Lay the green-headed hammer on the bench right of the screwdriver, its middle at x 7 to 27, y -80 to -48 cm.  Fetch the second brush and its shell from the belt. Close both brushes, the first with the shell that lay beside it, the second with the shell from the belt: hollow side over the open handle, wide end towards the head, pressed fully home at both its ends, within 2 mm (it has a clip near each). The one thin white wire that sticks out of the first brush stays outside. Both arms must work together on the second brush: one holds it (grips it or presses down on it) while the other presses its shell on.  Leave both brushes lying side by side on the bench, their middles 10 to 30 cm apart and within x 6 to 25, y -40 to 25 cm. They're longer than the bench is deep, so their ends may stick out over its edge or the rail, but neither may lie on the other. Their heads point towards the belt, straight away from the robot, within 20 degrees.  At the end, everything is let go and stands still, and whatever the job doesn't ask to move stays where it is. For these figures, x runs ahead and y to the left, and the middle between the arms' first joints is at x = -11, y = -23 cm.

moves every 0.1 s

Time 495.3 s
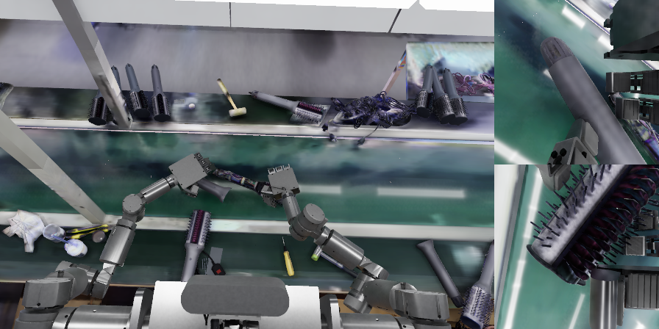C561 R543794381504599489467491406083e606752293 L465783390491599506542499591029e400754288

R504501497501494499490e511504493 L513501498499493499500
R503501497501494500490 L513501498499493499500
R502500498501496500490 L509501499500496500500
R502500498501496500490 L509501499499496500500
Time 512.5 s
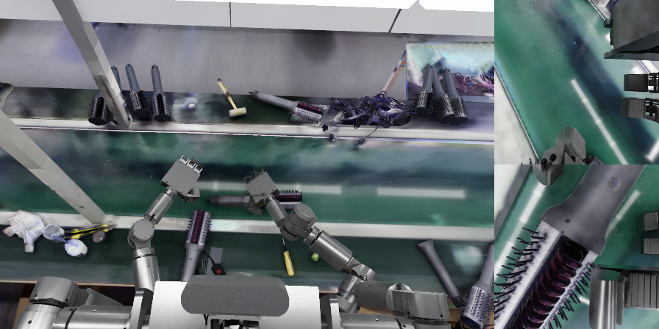C561 R525801378517598492493493400110e596752291 L456775380485599498500502600061e441753262

R498500500
R498500500500501500500
R497501500
R497501500
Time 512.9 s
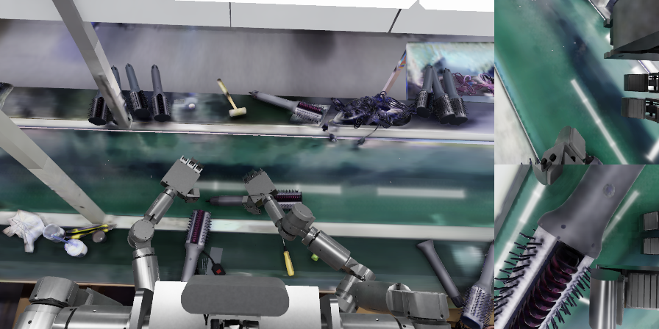C561 R524801379516598492493494400110e595752291 L456775380485599498500502600061e441753262

R498500500
R498500500
R498501500500501499500
R498500501
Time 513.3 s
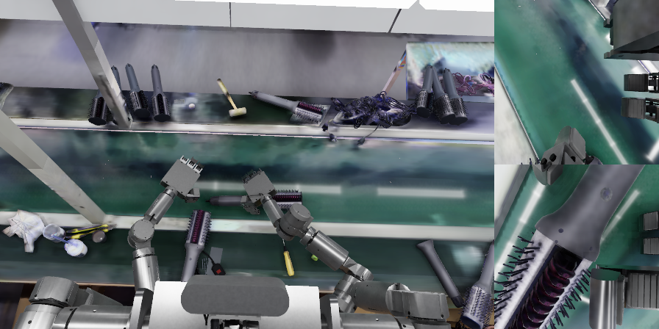C561 R523801379517598492492494401110e593752291 L456775380485599498500502600061e441753262

R497500500
hold
hold
hold
hold
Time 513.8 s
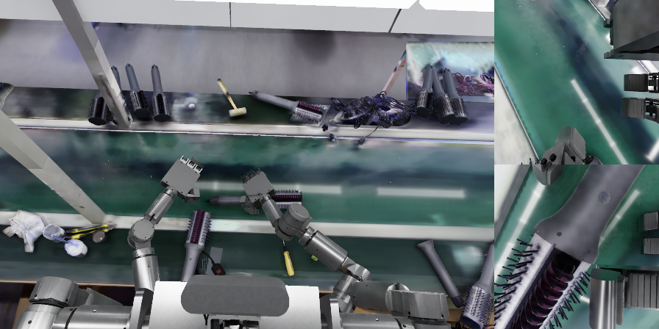C561 R523801379517598492492494401110e593752291 L456775380485599498500502600061e441753262

R500500500500500500460
R501500500500500500460
R500500500500500500462
R500500500500500500460
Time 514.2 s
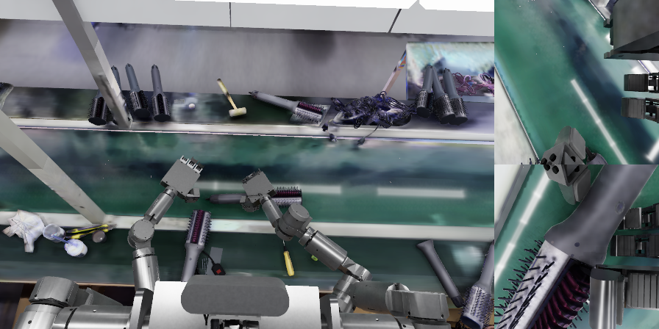C561 R523801378517598492492493401038e593752291 L456775380485599498500502600061e441753262

R500500500500500500495
R500500500500500500494
R500500500500500500494
R500494501500500500504
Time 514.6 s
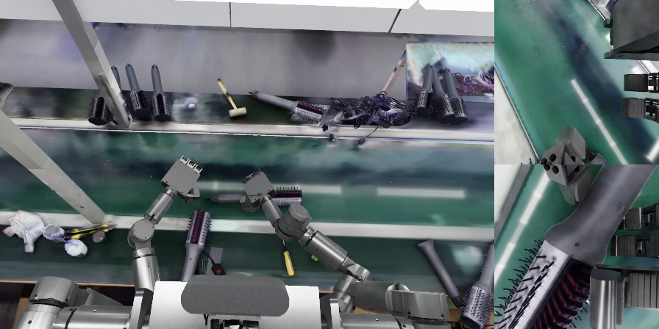C561 R523801378517598492492493401038e593752291 L456775380485599498500502600061e441753262

R500488500
R500486500
R500486500
R500490500
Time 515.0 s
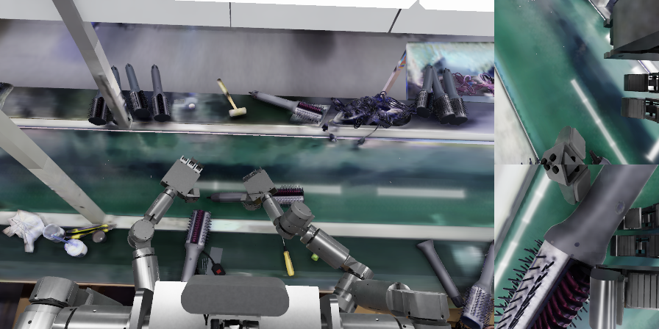C561 R524796378518598491491493401038e594751292 L456775380485599498500502600061e441753262

R500490500
R499488500
R499486500
R500485500
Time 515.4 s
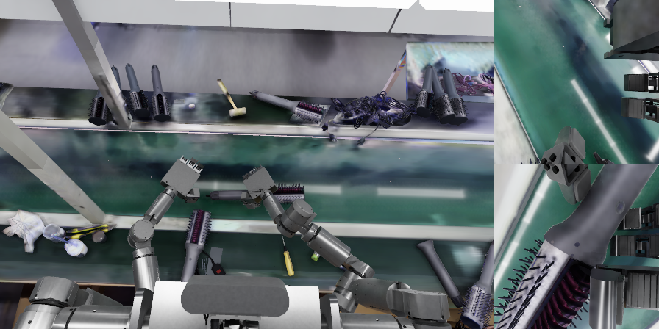C561 R524791378518598491491492401038e594750294 L456775380485599498500502600061e441753262

R500491501
R500498501
R500499500
hold
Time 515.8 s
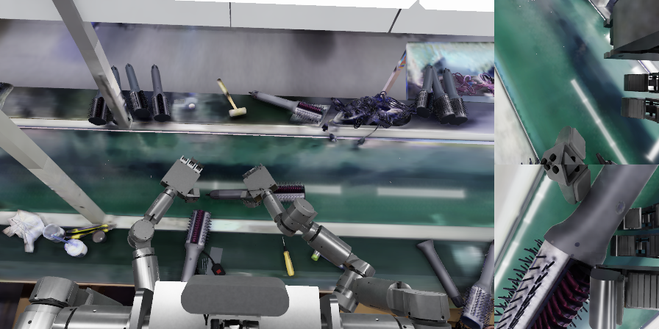C561 R524790378518598491491492401038e595750294 L456775380485599498500502600061e441753262

hold
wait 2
R498496496503497504500
R497492491506495508500
R498493489506494508500
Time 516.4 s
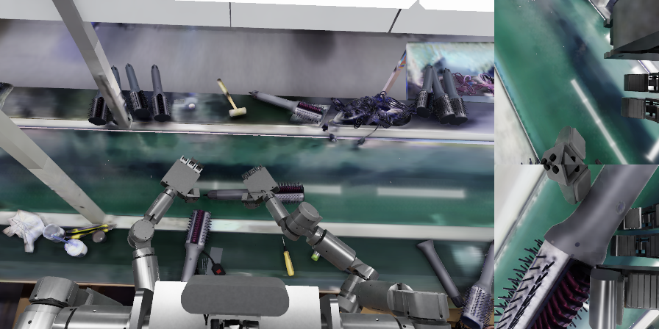C561 R522787376510599497497498400038e599753291 L456775380485599498500502600061e441753262

R499493490507494508500
R500493490508494508500
R500494489507494508500
R500495488506494507500
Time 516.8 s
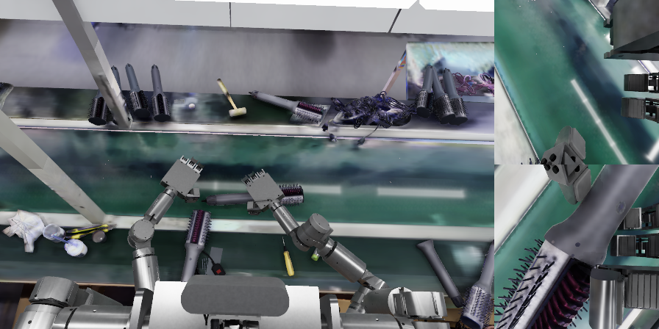C561 R521784372498600509506509401038e606757283 L456775380485599498500502600061e441753262

R500495488506493506500
R499495487506493506500
R500496491505495504500e506506483
R500497490504495504500
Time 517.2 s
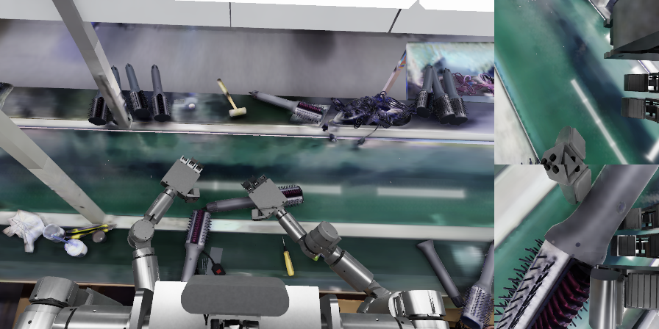C561 R521782367490598517514518403038e611759276 L456775380485599498500502600061e441753262

R499496488505493504500
R499496487506491504500
R499497489504493503500
R500498488504492501500
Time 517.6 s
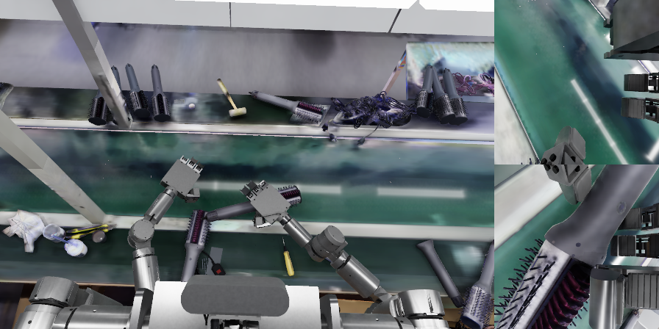C561 R520780362482596522524526406038e615760272 L456775380485599498500502600061e441753262

R500498487506490501500
R500498487506489501500
R500499486506487499500
R501500486507485497500
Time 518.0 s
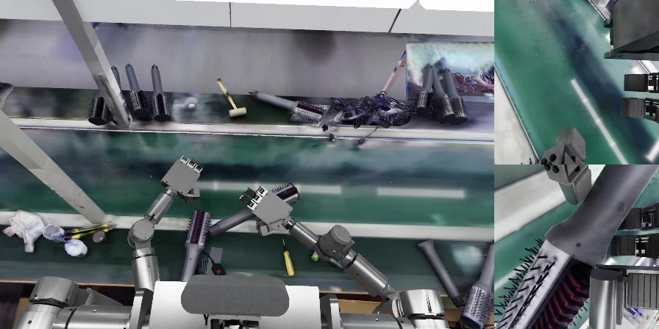C561 R520779357478594527540534415038e622758273 L456775380485599498500502600061e441753262

R501501491505490497500
R501501491506489496500
R501502488507485495500
R502504488506484494500
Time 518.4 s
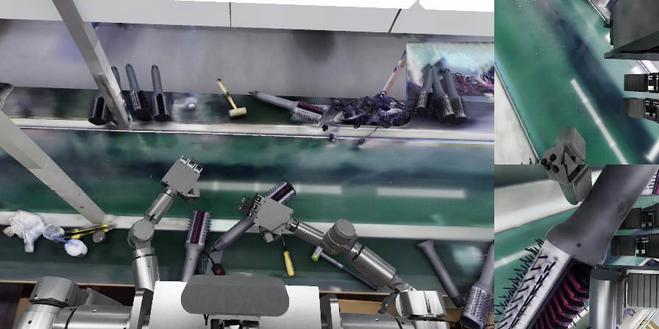C561 R520780352478593531558538428037e628754280 L456775380485599498500502600061e441753262

R502505488505485493500e511488519
R501503492504490496500e505493511
R500504493502493496500
R500505489500491495500
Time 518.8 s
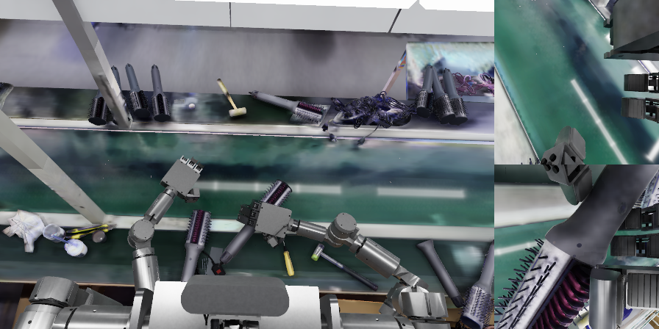C561 R520782347480593531571535440037e632750286 L456775380485599498500502600061e441753262

R500506489501490494500
R500505492501493496500
R501504493501494496500
R500506490500492495500
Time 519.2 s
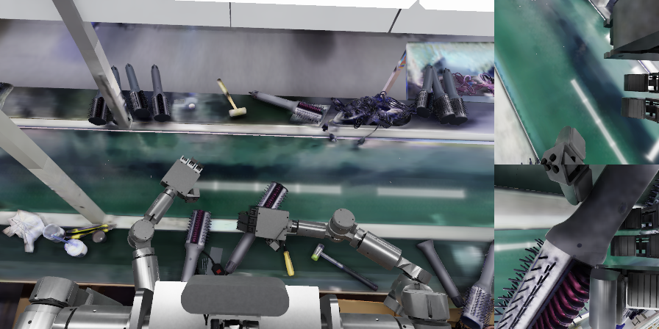C561 R520784343483594529580530449037e634745292 L456775380485599498500502600061e441753262

R500507489500491495500e498495509
R500505490500492496500e496498505
R499505491500492495500
R499506490500492495500
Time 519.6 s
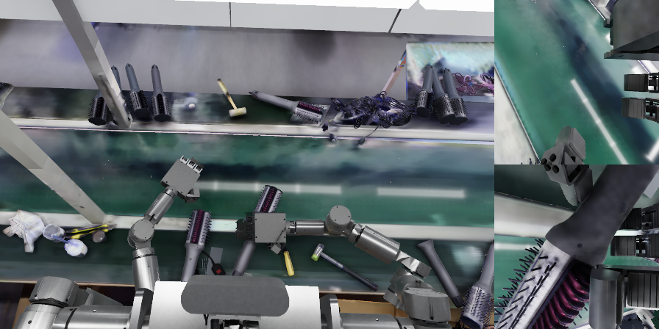C561 R520787339487595526588524459037e633743297 L456775380485599498500502600061e441753262

R499507488500492495500
R500506490500492495500
R500506492500493496500e491504500
R499507493500494496500e490508496
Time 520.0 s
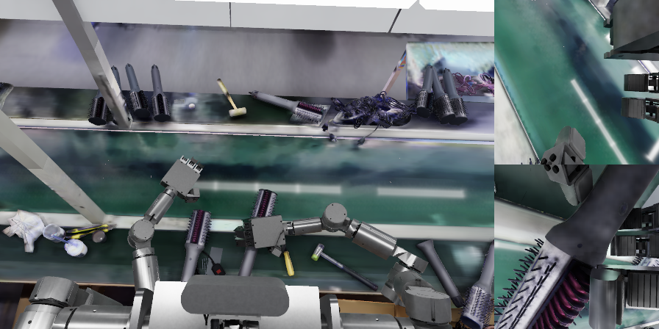C561 R520789334490597524594517469037e631741300 L456775380485599498500502600061e441753262

R498507492500495497500
R499506494500496497500
R500506494500496497500
R500504495500496498500e491506496
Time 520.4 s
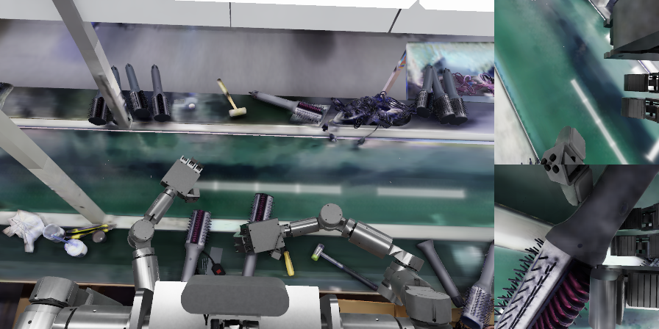C561 R519792331493597523596513476037e628742300 L456775380485599498500502600061e441753262

R499504495500496498500e490509493
R499506497
R500505499
R500505500
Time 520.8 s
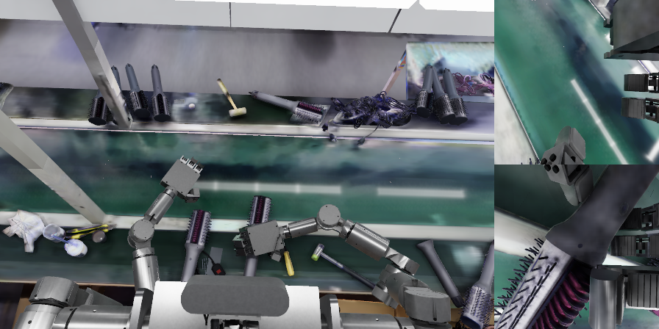C561 R519794330494597523597511479036e625745298 L456775380485599498500502600061e441753262

R500504500
R499504500e493508492
R500503499e492509491
R499503499
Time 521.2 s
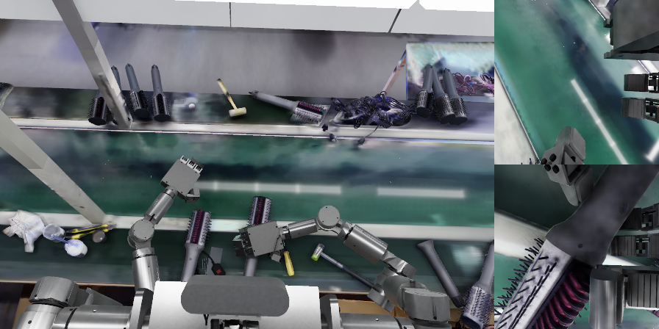C561 R519796330494597523597511479036e624747296 L456775380485599498500502600061e441753262

R500503500
R500502500499499500500
R500502499
R499502499
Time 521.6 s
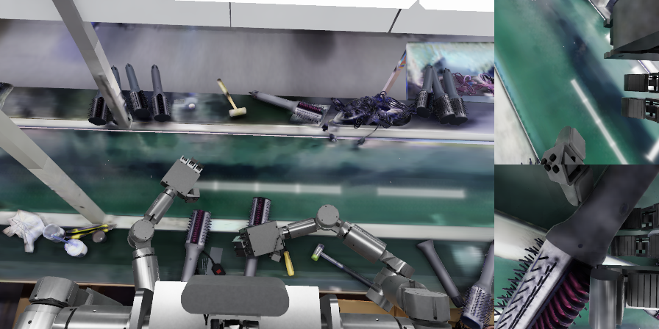C561 R519797330494597522597511479036e622747296 L456775380485599498500502600061e441753262

R499502500e496505495
R500502500e496505495
R500502500
R500503500
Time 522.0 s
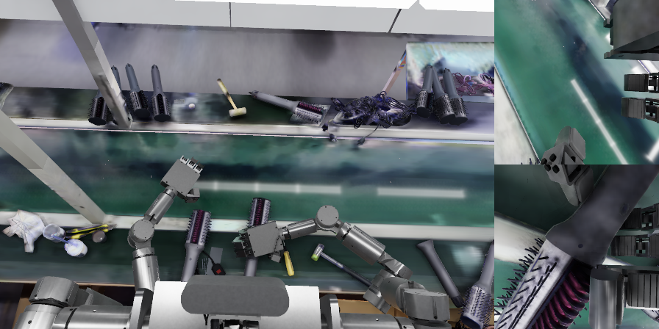C561 R519798330494597522597511479036e621748295 L456775380485599498500502600061e441753262

R500503500
R500502500
R500502500
R499502499
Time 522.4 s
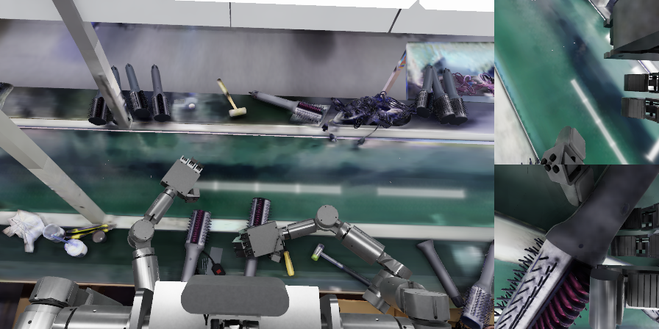C561 R519799330493597523597511480036e621748295 L456775380485599498500502600061e441753262

R499501500
hold
hold
hold
R500500500500500499540
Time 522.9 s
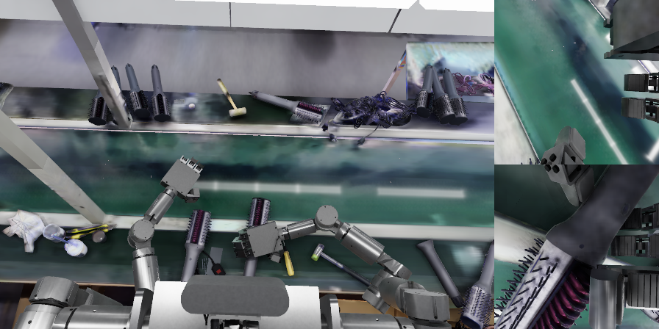C561 R519799330493597523597511480041e621749295 L456775380485599498500502600062e441753262

R500500500500500499540
R500500500500500500537
R501500500500500500520
R501500500500500500509
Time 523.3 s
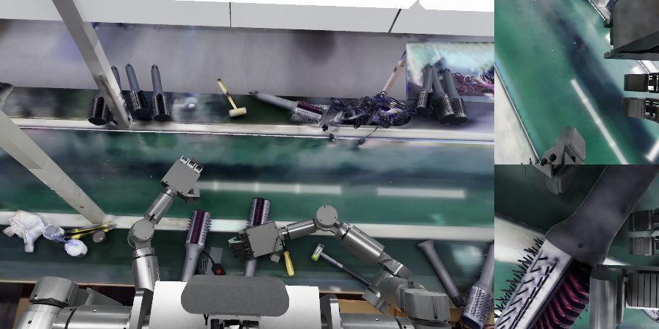C561 R519799330494597522597511479081e621748295 L456775380485599498500502600062e441753262

hold
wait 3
R500494499
R500488500
R500487500
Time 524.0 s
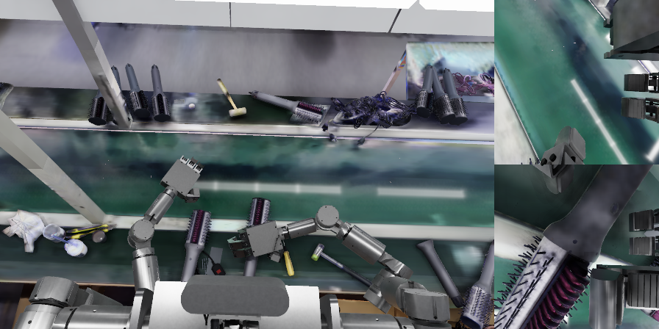C561 R519795329493597522597512480082e622748295 L456775380485599498500502600062e441753262

R500486501
R500486501
R500486500
R500489500
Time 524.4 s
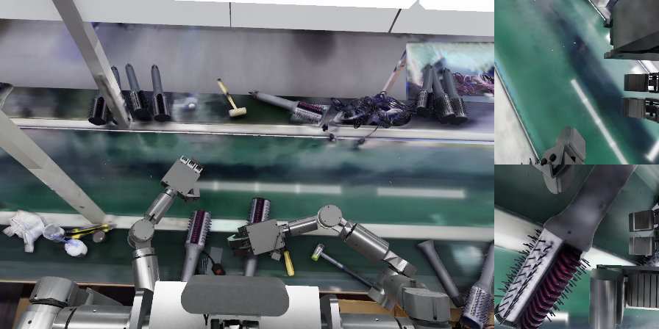C561 R518789329493597522597512480082e624746297 L456775380485599498500502600062e441753262

R500488501e499501498
R500487500e499502498
R500486500
R500486500
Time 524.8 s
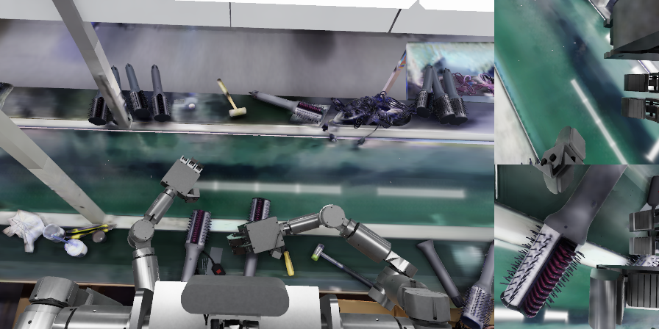C561 R518784329493597522597512480082e624746297 L456775380485599498500502600062e441753262

R500486501
R500487501
R500488501
R500494500e497503498
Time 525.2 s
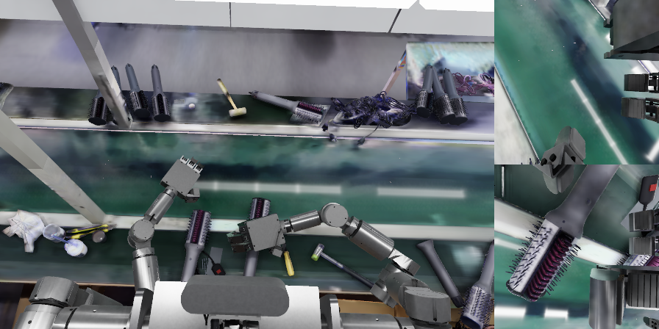C561 R519779330493597522597512479082e626744298 L456775380485599498500502600062e441753262

Re496504496
hold
hold
hold
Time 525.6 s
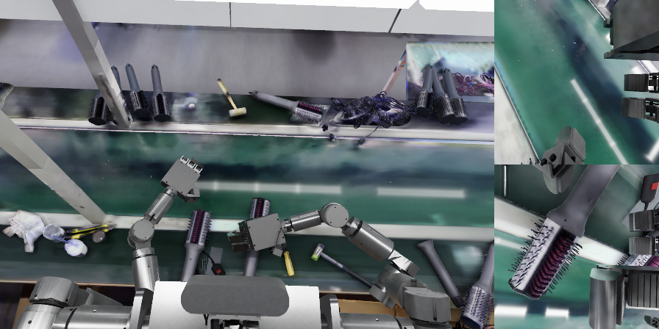C561 R519779330493597523597511479082e625745298 L456775380485599498500502600062e441753262

hold
hold
hold
hold
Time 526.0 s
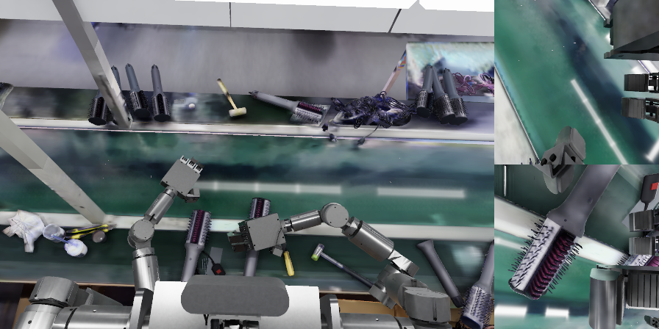C561 R519779330493597523597511479082e625745298 L456775380485599498500502600062e441753262

hold
hold
hold
hold
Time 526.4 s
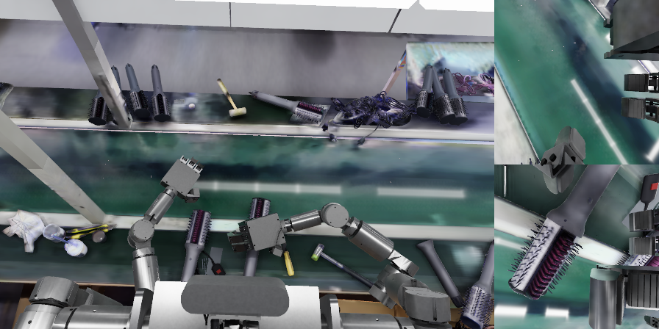C561 R519779330493597523597511479082e625745298 L456775380485599498500502600062e441753262

hold
hold
hold
hold
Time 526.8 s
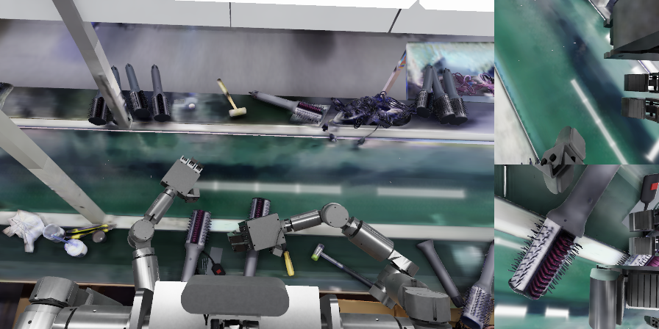C561 R519779330493597523597511479082e625745298 L456775380485599498500502600062e441753262

done
